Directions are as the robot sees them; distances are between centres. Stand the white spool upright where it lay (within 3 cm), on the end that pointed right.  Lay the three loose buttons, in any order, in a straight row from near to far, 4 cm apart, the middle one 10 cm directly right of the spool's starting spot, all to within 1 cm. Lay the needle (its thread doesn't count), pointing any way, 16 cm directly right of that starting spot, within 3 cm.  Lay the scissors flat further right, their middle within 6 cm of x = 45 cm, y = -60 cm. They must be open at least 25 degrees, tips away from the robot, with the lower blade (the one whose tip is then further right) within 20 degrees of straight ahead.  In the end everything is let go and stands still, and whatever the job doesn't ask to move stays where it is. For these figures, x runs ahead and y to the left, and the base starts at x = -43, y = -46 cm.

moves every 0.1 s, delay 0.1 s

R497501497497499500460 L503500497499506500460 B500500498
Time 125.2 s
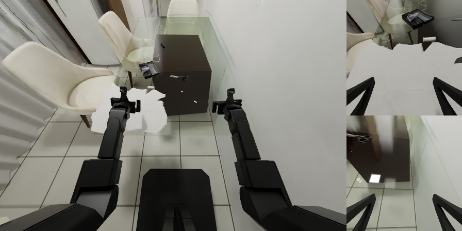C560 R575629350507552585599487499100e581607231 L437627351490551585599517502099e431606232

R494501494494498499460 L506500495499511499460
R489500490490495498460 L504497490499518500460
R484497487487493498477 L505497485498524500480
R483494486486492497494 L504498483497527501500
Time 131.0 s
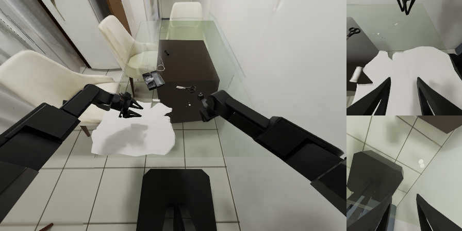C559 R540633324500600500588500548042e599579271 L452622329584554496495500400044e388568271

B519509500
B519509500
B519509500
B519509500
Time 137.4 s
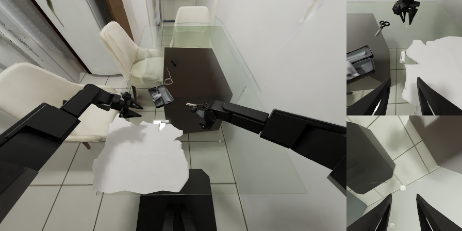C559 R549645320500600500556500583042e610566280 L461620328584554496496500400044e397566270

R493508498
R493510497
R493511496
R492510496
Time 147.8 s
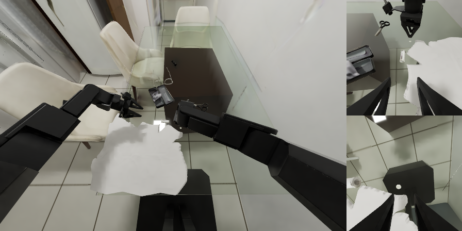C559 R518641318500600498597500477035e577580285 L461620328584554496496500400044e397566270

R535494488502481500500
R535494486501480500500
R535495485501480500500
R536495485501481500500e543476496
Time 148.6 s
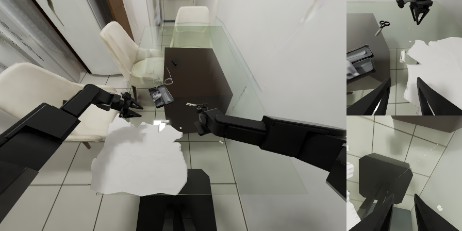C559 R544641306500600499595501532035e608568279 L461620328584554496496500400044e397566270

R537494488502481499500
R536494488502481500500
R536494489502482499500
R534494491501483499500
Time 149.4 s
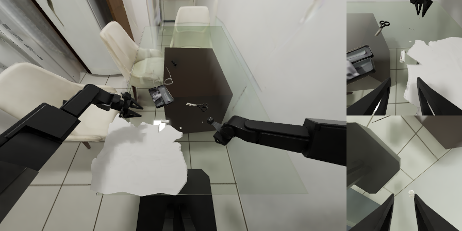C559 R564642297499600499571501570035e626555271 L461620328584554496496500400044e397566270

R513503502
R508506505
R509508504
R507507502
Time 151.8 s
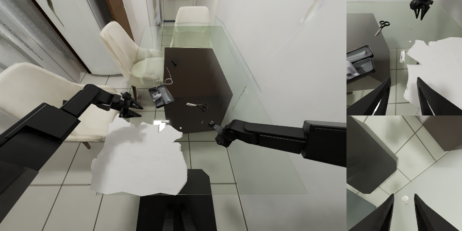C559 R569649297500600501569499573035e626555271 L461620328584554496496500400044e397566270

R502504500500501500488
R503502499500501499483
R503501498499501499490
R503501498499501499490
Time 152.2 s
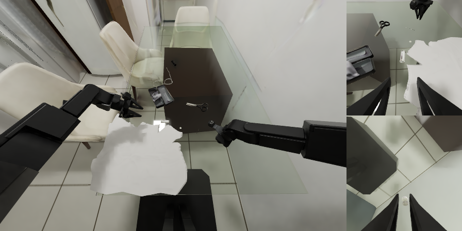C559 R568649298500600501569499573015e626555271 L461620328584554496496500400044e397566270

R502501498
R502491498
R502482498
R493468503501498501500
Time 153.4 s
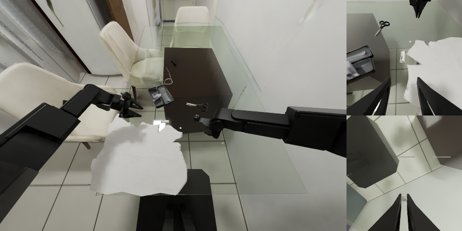C559 R549638306500600499549501587009e616555282 L461620328584554496496500400044e397566270

R482499517501494499500
R477501517500491499500
R468499524501490500500
R478497518501494500500
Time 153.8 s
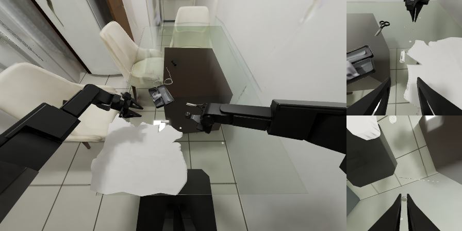C559 R540639312500600499538501593009e608556289 L461620328584554496496500400044e397566270

R483498518501495499500
R478500519501492499500
R469499524501490500500
R477497517501493501500
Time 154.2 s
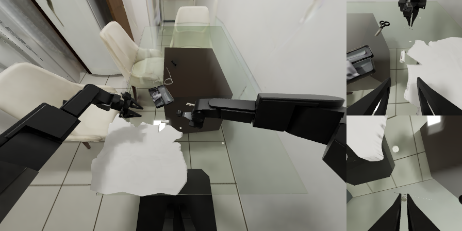C559 R530639318500600500526500597009e598556295 L461620328584554496495500400044e397566270

R483499518501495499500
R480501519500492499500
R472499523501492500500
R475500520502493500500
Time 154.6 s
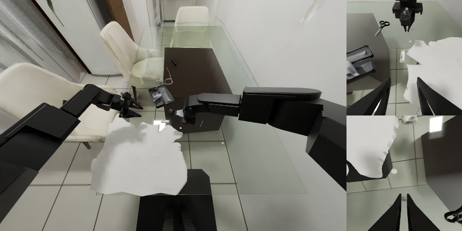C559 R520640323500600499513501599009e587555301 L461620328584554496496500400044e397566270

R486506516501495499500
R496506512
R499506510
R500507507
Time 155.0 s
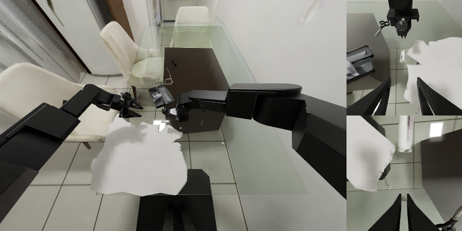C559 R514642327499600500507500600009e578555304 L461620328584554496496500400044e397566270

R499509505
R499508502
R500507501
R501508499
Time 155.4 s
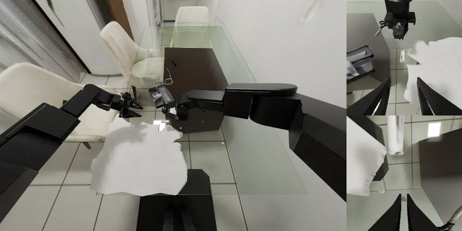C559 R514644330500600501507499600009e576555304 L461620328584554496496500400044e397566270

R501507498
R499507497
R499507498
R500506497
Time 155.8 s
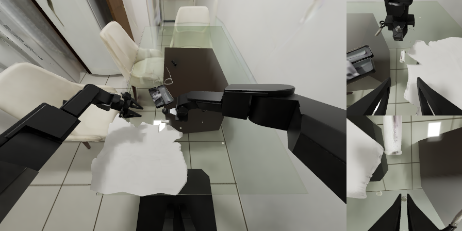C559 R514646330500600501507499600009e575556304 L461620328584554496496500400044e397566270

R500504497
R500502498
R500502498
R499502498
R500502498
R499501498
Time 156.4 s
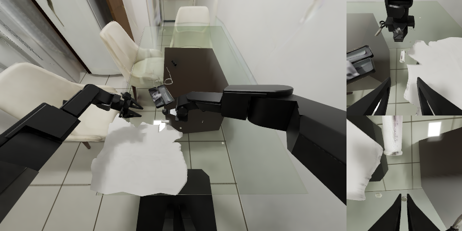C559 R514647330500600501507499600009e574557304 L461620328584554496496500400044e397566270

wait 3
R500502499
R500504499
R500504500
R501502501
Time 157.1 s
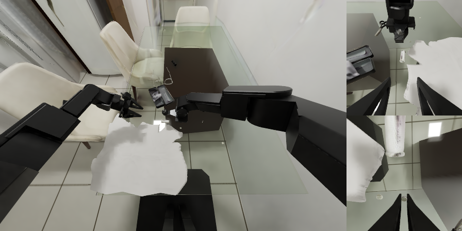C559 R514648329500600501507499600009e574557304 L461620328584554496496500400044e397566270

R501500501501500500527
R501500501501500500527
R501495501500500500517
R502490503
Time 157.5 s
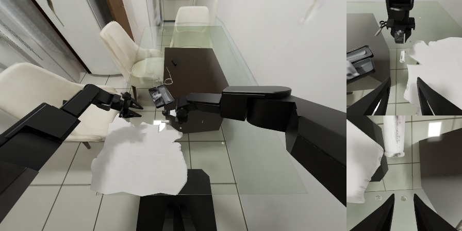C559 R514649329500600501507499600034e574557304 L461620328584554496496500400044e397566270

R503478505
R501468504
R513468500502495502500
R525474495502491503500
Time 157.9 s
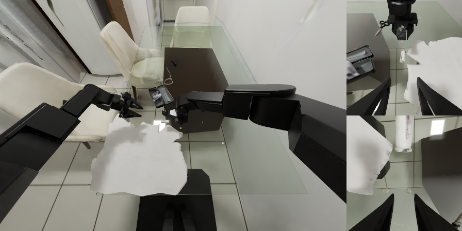C559 R515644327502600499505501600035e577556304 L461620328584554496496500400044e397566270

R527484491501492501500
R527490489501492500500
R527493486502489501500
R532494483501489501500e535494489
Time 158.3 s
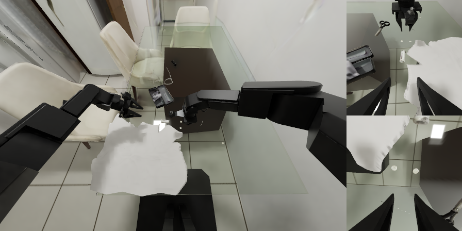C559 R524640323500600500493500600035e588552302 L461620328584554496496500400044e397566270

R537494484501490500500e535494487
R532494483500490501500
R529495480500490501500
R530496480501490501500
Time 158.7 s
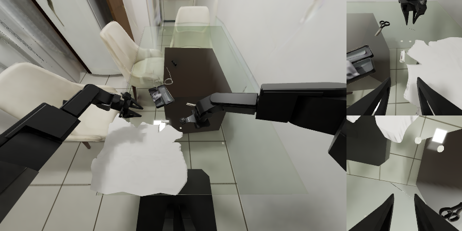C559 R538639316500600501477499597035e600549298 L461620328584554496496500400044e397566270

R533496478500489501500
R534496479500489500500
R532496480500490500500
R531496480500490501500
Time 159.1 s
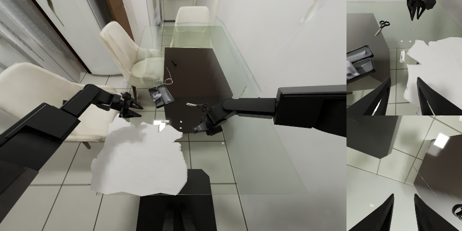C559 R550640308500600500462500593035e610546293 L461620328584554496496500400044e397566270

R532496480500490501500
R533496480500490500500
R530496481500490500500e525492480
R524495484500491501500e521493482
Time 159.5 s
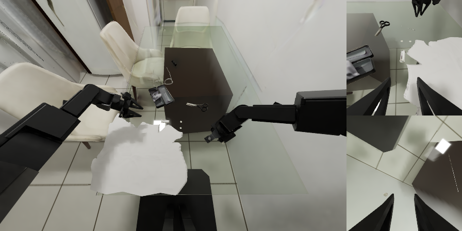C559 R563641300501600500448500585035e618543287 L461620328584554496496500400044e397566270

R517500488501495502500
R513504489500496501500
R508503491
R505506494
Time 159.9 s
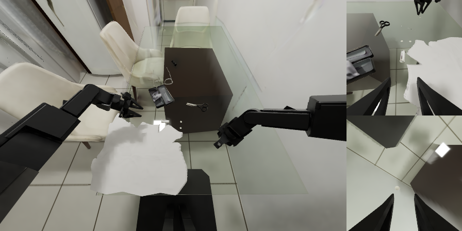C559 R570642296500600500441500581035e623542283 L461620328584554496496500400044e397566270

R504508497
R504509496
R504509499
R504508502
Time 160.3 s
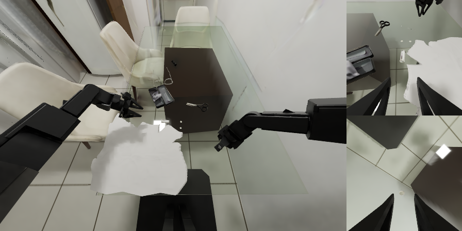C559 R570644295499600500440500580035e623543282 L461620328584554496496500400044e397566270

R503508502
R501508501
R500507501
R500505501
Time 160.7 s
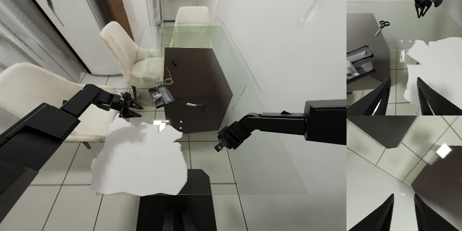C559 R571647295499600500441500580035e622544282 L461620328584554496496500400044e397566270

R500502502
R500501502
hold
hold
hold
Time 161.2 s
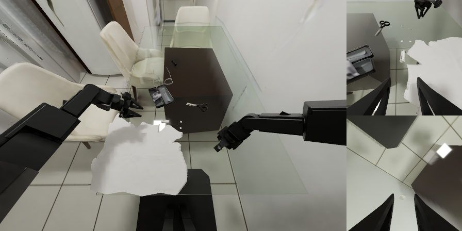C559 R571648295500600500441500581035e622545282 L461620328584554496496500400044e397566270

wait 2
R503500501
R505500500
R506502500
R506504501
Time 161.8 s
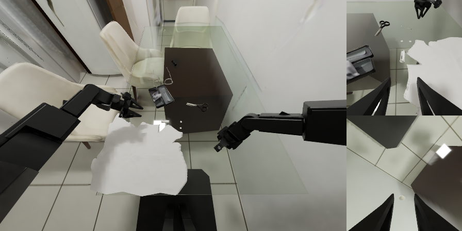C559 R571648295499600500440499580035e622545282 L461620328584554496496500400044e397566270

R506505500
R505505499
R504503499500500499488
R504503499500500499487
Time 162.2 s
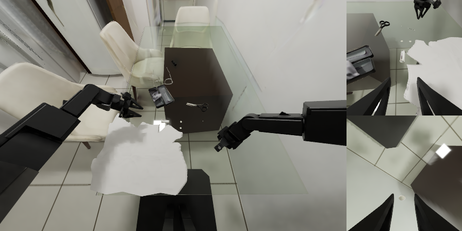C559 R572649295499600500440499580033e622545282 L461620328584554496496500400044e397566270

R504502500501501499482
R504501499500501500490
R503501499500501500490
R504501499500501499495
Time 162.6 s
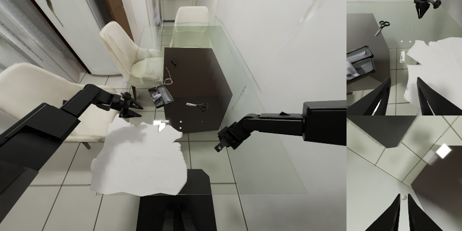C559 R572649295499600500440499580011e622545282 L461620328584554496496500400044e397566270

R504492499
R504483499
R494468505500499501500
R488455512502498502500
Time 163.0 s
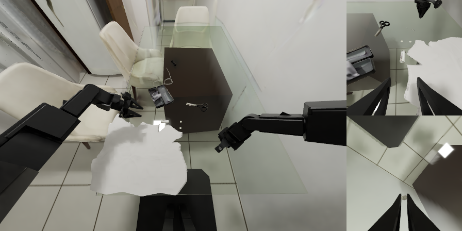C559 R573647293501600498440502580010e622544283 L461620328584554496496500400044e397566270

R475466525504495503500
R468482527503494503500
R464494525501493501500
R465495530502494501500
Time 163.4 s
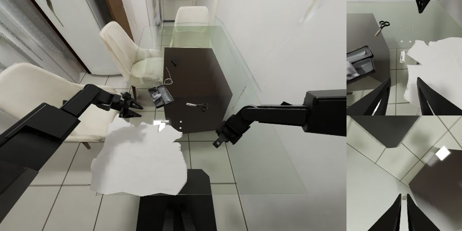C559 R564639298500600498434501576010e619541287 L461620328584554496496500400044e397566270

R470495534503496501500e474504519
R472495533502496500500e474504518
R470496533502496501500
R468497531502495501500
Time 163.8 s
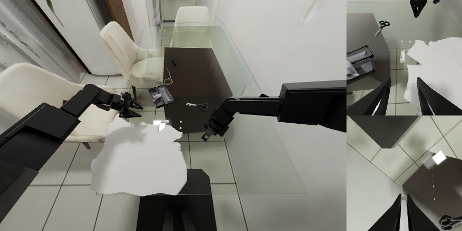C559 R552639307500600498428501570010e608543295 L461620328584554496496500400044e397566270

R470495534503496500500
R471495533503496500500
R471495532502495500500
R472495531502495500500
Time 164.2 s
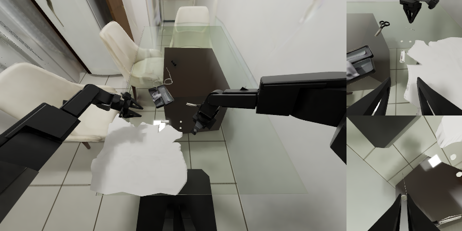C559 R539639317499600498423500563010e595544303 L461620328584554496496500400044e397566270

R473496532503495499500
R474497530502495499500
R474497530502495499500
R474496531502495499500
